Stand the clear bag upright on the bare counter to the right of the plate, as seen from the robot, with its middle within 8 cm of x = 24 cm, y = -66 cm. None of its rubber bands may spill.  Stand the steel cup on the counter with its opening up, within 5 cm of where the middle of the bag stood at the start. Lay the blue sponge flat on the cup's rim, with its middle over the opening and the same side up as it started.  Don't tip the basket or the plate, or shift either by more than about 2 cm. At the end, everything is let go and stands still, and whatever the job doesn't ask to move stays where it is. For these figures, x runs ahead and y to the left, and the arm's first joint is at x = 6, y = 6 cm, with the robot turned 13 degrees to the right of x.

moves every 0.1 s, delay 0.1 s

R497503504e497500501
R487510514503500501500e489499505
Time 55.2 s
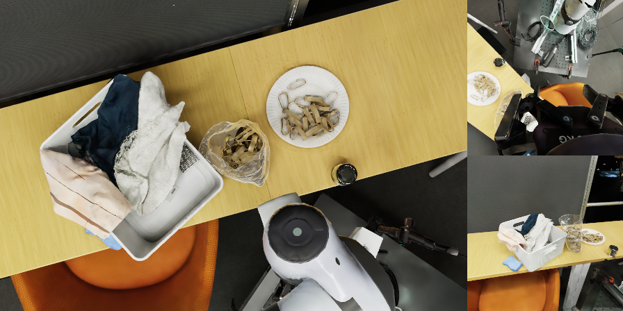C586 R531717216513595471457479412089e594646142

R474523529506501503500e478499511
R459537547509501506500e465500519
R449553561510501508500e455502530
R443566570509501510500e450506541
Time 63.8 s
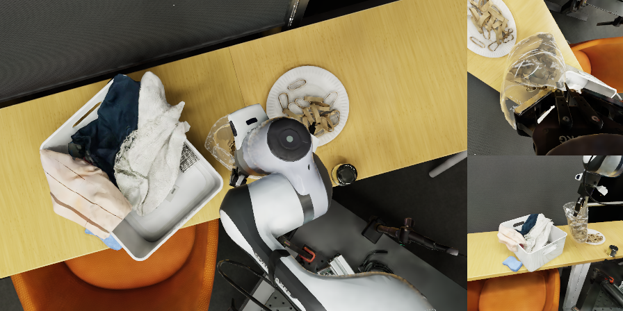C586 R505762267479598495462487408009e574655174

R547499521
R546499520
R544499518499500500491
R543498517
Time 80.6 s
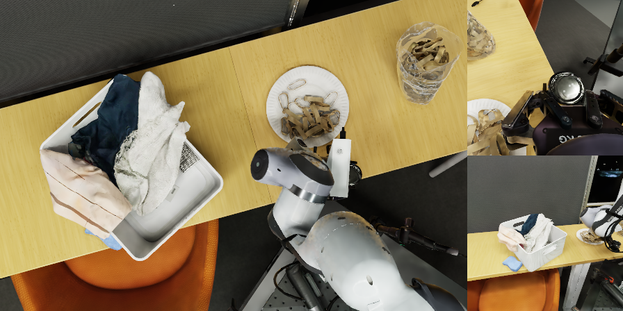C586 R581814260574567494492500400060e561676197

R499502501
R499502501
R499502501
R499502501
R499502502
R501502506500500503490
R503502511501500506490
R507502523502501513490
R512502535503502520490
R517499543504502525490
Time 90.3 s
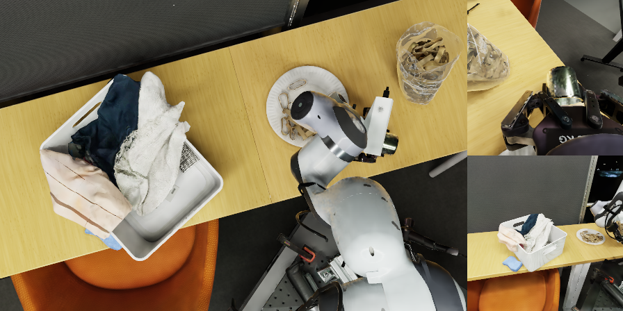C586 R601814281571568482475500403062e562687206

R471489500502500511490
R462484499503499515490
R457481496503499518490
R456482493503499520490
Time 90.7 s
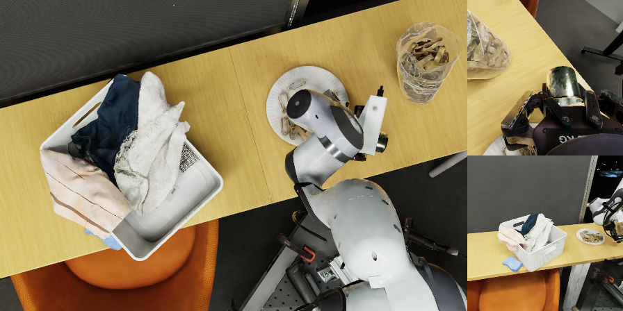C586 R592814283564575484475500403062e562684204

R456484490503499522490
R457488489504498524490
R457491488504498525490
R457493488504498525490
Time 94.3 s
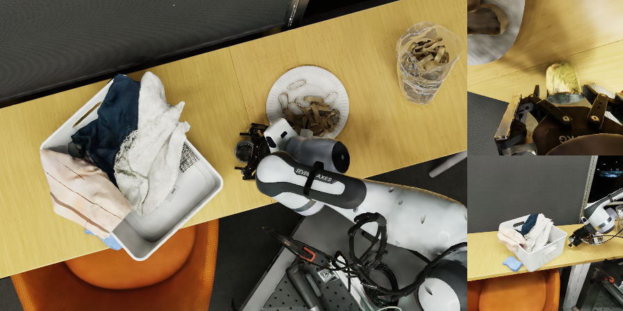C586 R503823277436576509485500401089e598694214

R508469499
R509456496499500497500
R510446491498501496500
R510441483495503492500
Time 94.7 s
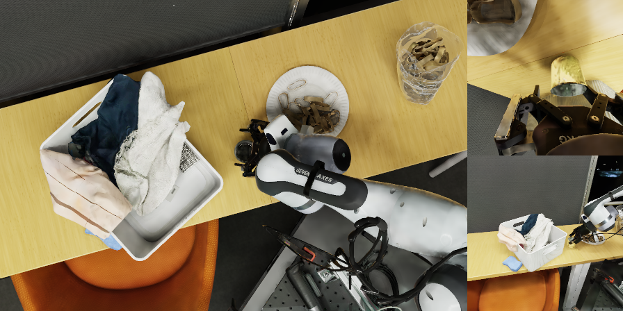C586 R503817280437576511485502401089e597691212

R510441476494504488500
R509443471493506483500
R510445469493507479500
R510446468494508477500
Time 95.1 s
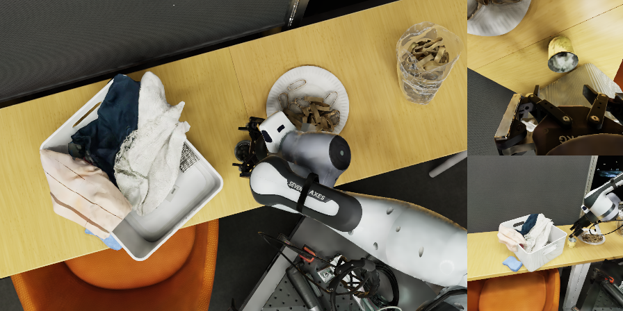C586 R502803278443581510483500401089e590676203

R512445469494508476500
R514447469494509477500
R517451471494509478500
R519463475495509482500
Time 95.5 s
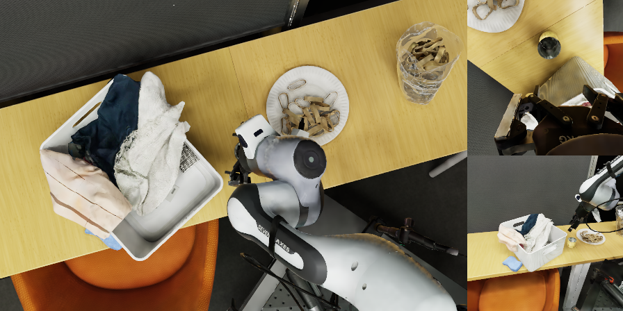C586 R499788273461592509479500402089e576663188

R520474480496508486500
R520488485496507491500
R519497488497505494500
R518502490497504495500
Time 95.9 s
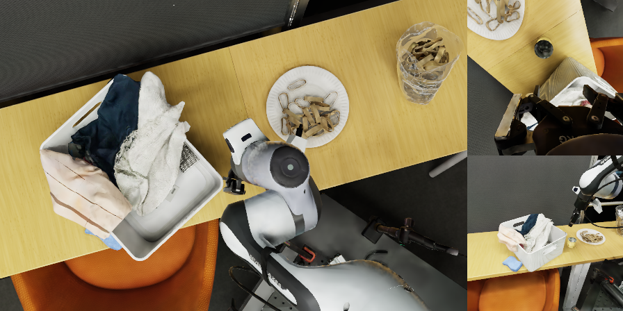C586 R499778269471595509475501403089e573657179

R516503490497503496500
R514503490497503496500
R513502490498503497500
R511501492498503497500
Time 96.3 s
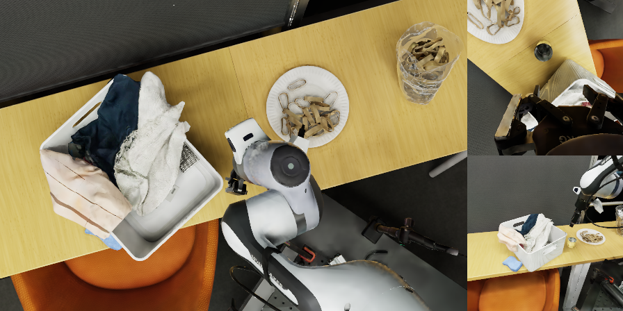C586 R501779269473596508473500404089e573657179

R509499493
R505498496
R502497498
hold
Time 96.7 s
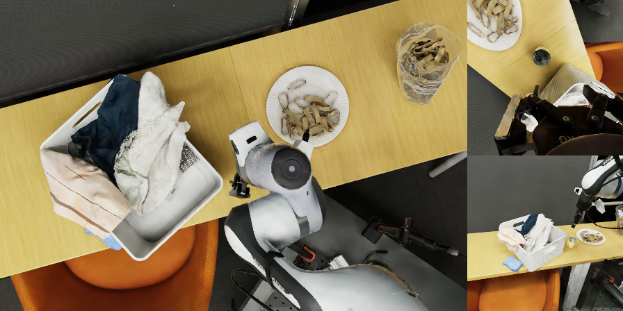C586 R504779267475597507471499404089e573656177

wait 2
R499502501
R499502501
R499502501
R499502501
R499501501
R499501501
R499501501
R495501498500501501460
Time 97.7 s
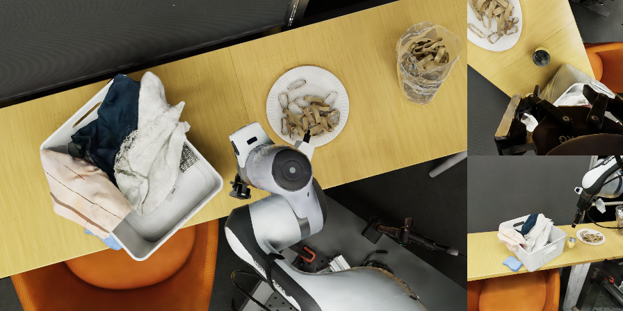C586 R504779266476597507471500404089e573656176

R492502495500502501460
R482502487500505501460
R473501479501507501460
R466501474501509501460
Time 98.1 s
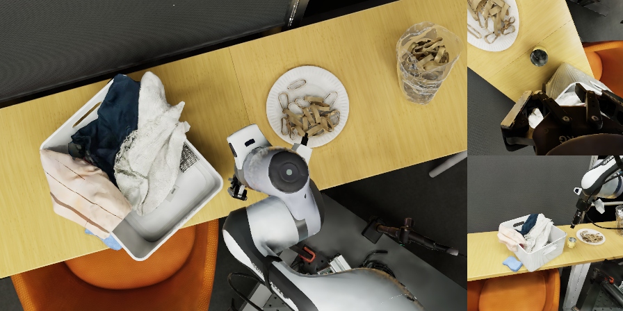C586 R502779264476597506469498405058e573656176

R463500470502511500460
R464498469502512500460
R466497470502512500468
R468496471502512501479
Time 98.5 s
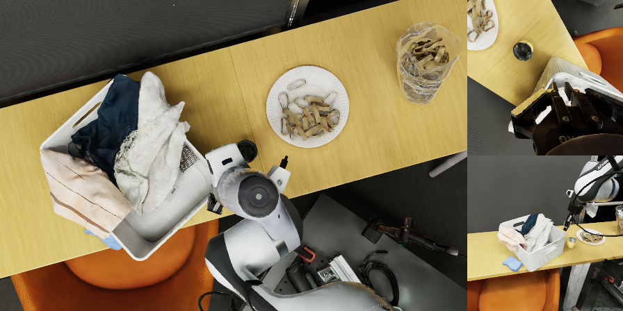C586 R490781255477597508460498408016e569656174

R469495472503513501489
R469495472503513501500
R469496471503513501500
R468496470502512501500
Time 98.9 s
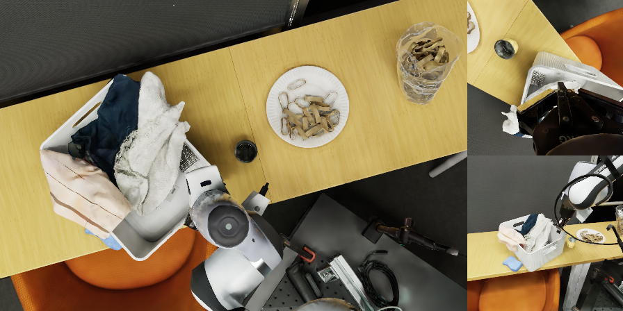C586 R479781246479597511450499413000e565656171

R468496471502512501500
R467496471502512501500
R466496473502513502500
R464495474502513502500
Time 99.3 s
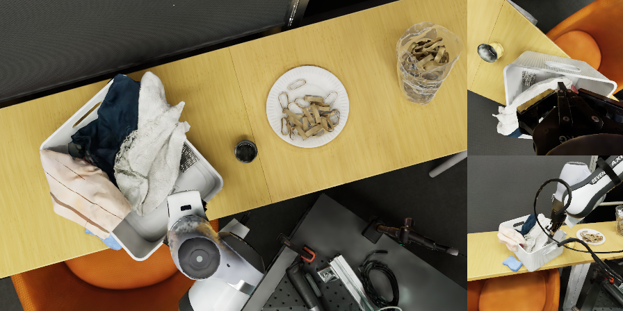C586 R469781235481597514440500420000e562656168

R462496475501512502500
R461497475501512502500
R461499475500512501500
R461501475500512500500
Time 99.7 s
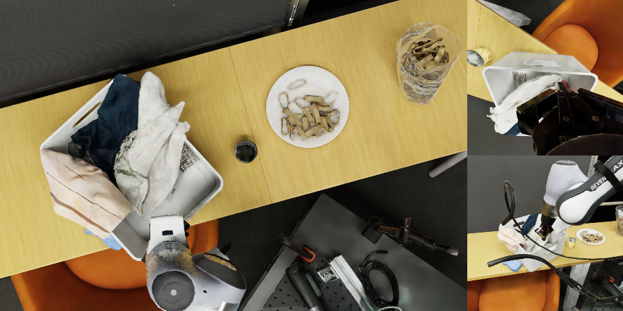C586 R459779226481597518431500427000e558656165

R460503475500512500500
R459503475500512500500
R459504475499512500500
R459505475500513499500
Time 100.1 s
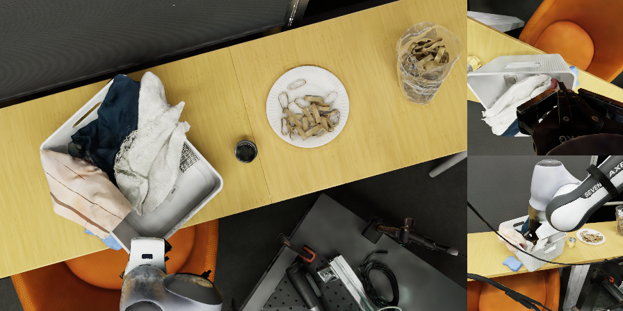C586 R449779216483596520424500435000e553658164

R459507476500513499500
R459512477502514500500
R460518477503515501500
R465528481505516502500
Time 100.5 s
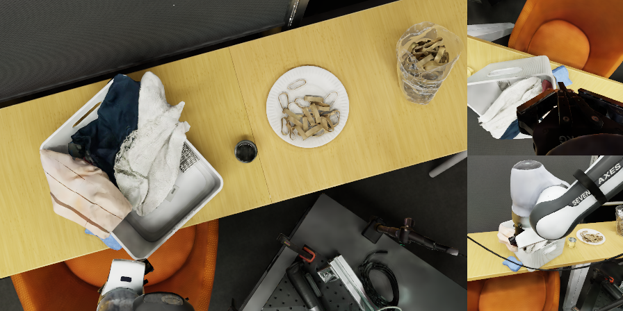C586 R438780207485596523416500446000e546661162

R470536485506517502500
R479544493508516503500
R485549499509515504500
R491549505509513504500
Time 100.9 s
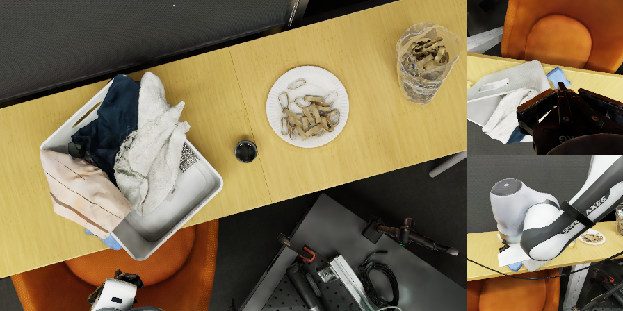C586 R432791201488594533408502462000e537667159

R494546508508511505500
R495536508507508505500
R496529508506506504500
R496523506505504504500
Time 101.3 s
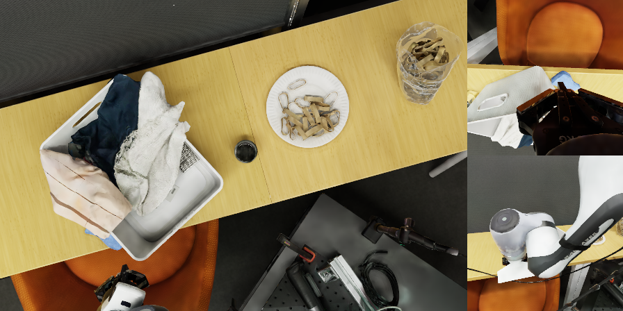C586 R433802203490591541404502470000e531672156

R495520505504503504500
R495518504503502503500
R495516503502502503500
R495514502502501502500
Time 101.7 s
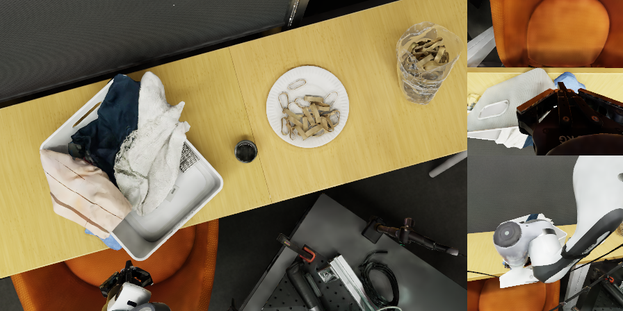C586 R434807204490588546403502474000e528675155

R495513502502501503500
R495513501502501502500
R495514501501501502500
R495512500
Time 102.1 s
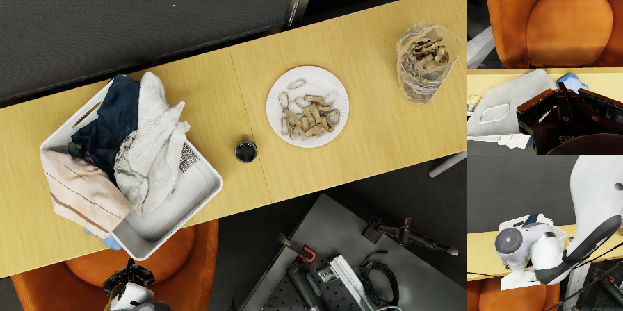C586 R435810205490587548403502476000e526676154

R494510500
R493507500
R493506500
R493505499
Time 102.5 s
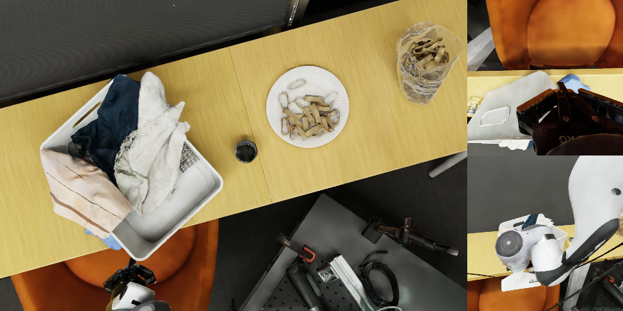C586 R435811206490587548403502477000e525677153

R493505499
R494505499
R496504500
R498503500
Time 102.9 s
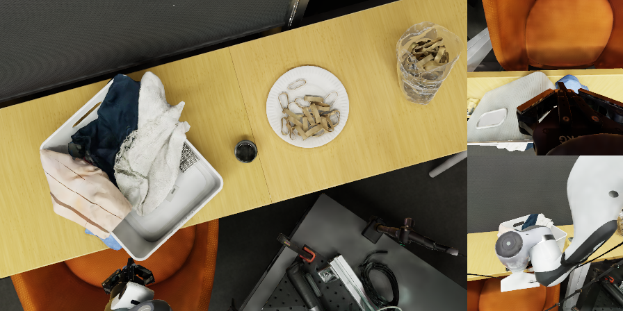C586 R434812205489587548403500477000e525678153

hold
hold
hold
hold
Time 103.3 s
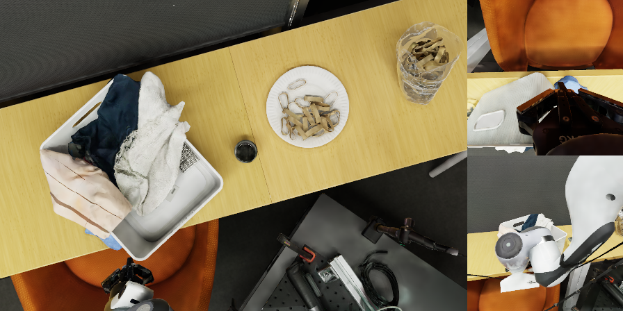C586 R433813205488587548403500476000e524679153

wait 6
R500501503503500501500
R498504507505500502500
R495514513509500503500
R493524518512499503500
R492533516511499503500
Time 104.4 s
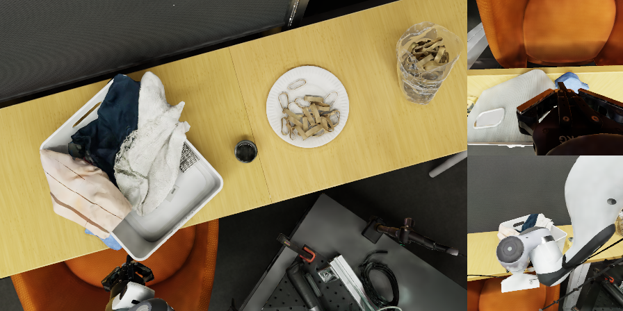C586 R433813208487584553403500476000e523680151

R491539513509499502500
R487536510505499501500
R484531509503499501500
R480520510
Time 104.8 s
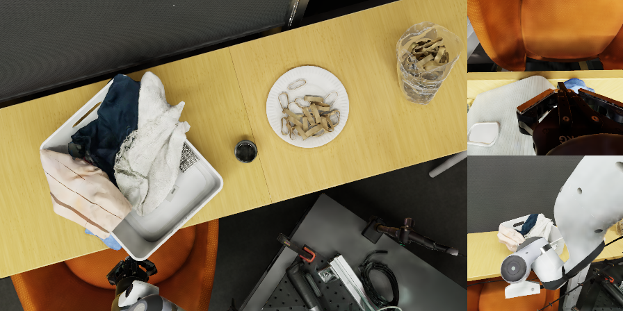C586 R432822211485579560403501476000e517688148

R477511511
R475506507
R475505502
R476506499
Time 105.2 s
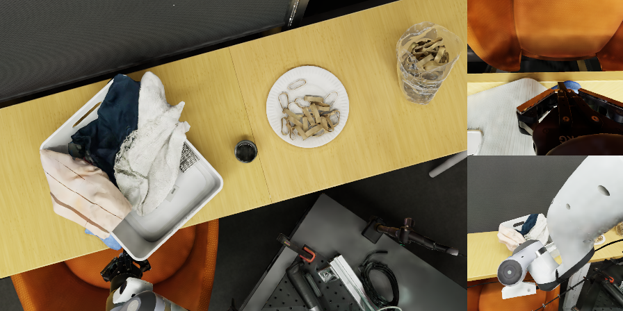C586 R427825213483577561403499475000e514694148

R477507497
R477508499499501497500
R477508501499501497500
R477508503498501497500
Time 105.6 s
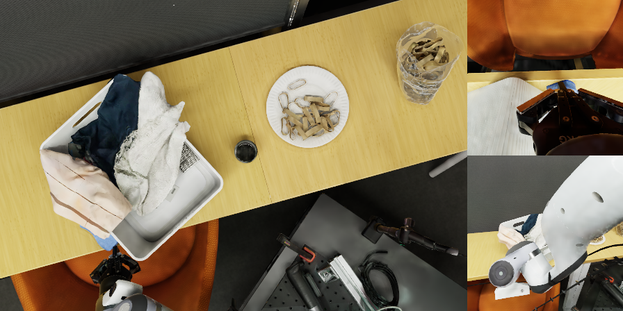C586 R420824212482576562403498474000e513697148

R477509505498501497500
R477509506498501497500
R477509506498501497500
R479509503498501496500
